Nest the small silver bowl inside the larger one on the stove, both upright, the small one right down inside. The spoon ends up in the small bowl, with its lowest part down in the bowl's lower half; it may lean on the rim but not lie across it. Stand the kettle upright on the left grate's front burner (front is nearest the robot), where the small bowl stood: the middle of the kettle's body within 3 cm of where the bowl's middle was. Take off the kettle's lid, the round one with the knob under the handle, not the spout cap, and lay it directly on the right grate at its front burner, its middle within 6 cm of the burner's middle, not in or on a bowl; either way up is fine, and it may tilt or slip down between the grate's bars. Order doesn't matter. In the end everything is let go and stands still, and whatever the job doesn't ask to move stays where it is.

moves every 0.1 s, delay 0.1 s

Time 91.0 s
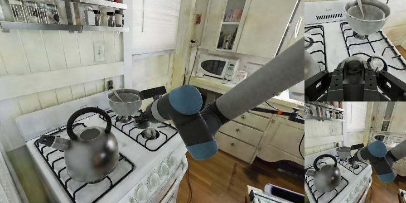C526 R492586389459563566583497555029

R520516569498500497490
R516517570498500498490
R509526555
R506535541499500499490
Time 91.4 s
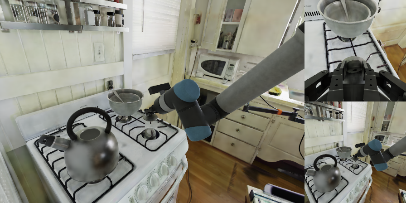C526 R500594416461567564583496555029

R502537520
R500531511
R499516503
R499506502
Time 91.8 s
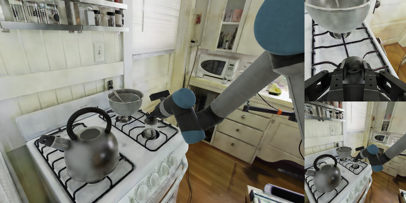C526 R501606420462568563583496555029

R500498501
R499498501
hold
R499498501
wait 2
R500506500
R500512500
R501518499
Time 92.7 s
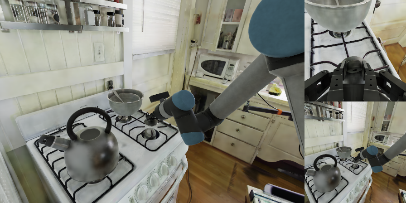C526 R501607421462567563583496555029

R501519499499500500490
R501513499
R501507499
R501502500
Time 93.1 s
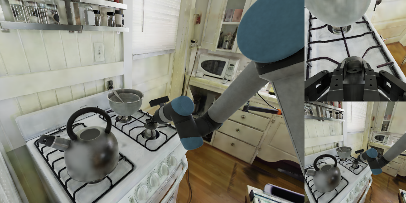C526 R501612421461567563583496555029

hold
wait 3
R500501499500500499521
R500501499500500499521
R500500499500500500521
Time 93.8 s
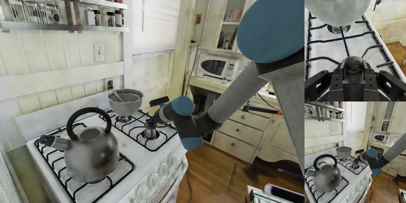C526 R501612421462568563583495555037

R500499500500500500513
R503490495
R506481491
R508458486500500500512
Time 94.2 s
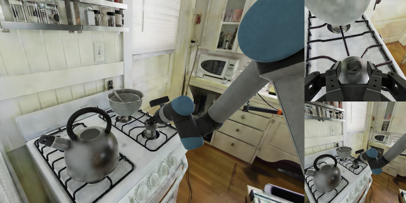C526 R501611420462568563583495555050

R509444484500500501512
R508432485500500501526
R507432487500500500516
R504445491500500500521
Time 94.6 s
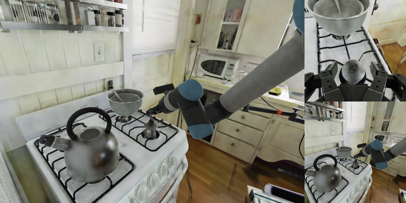C526 R505592415462568563583496555070

R503458493501500500509
R501479496501500501506
R500489498
R499497499
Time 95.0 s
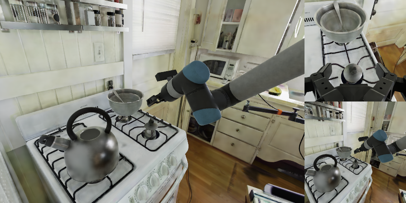C526 R506579413462568563584496555085

R499498500
R499498500
R499498500
hold
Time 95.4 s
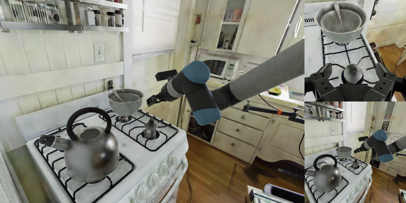C526 R506579413462568563584496555085

hold
hold
hold
hold
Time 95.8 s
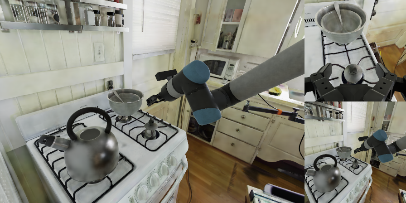C526 R506579413462568563584496555085

hold
hold
hold
hold
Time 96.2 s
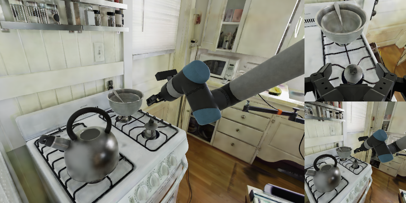C526 R505579413462568563584496555085

done
